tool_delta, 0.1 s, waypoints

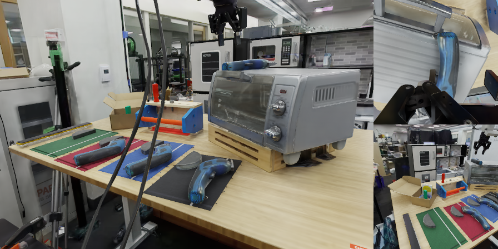R 141 -33 820, 11 99 10, -62 -1 78, 62. Camera 305, -1 28 96, 100 5 0

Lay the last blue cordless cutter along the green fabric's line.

R481494512501501500501
